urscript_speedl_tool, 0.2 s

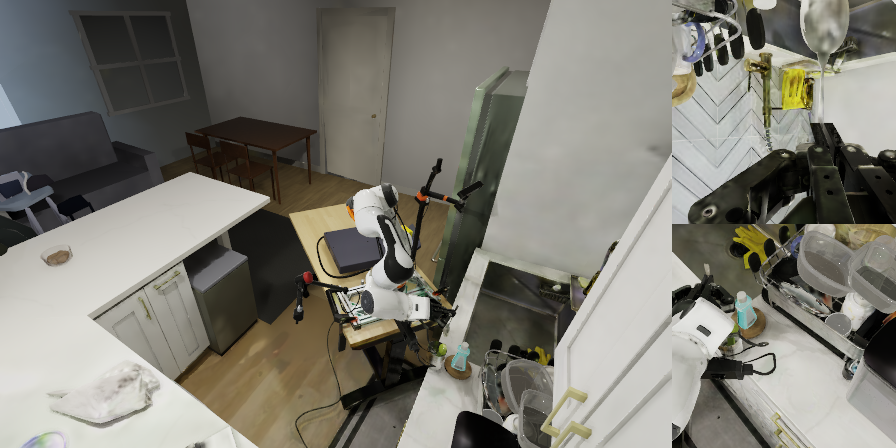R 394 851 756, 89 39 22, -24 0 97, 5. Camera 1117, 0 54 84, 100 0 0

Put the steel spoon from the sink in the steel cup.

speedl(in_tool([0.067, -0.036, -0.051, 0.00, 0.00, 0.00]), a=5)
rq_move(255)
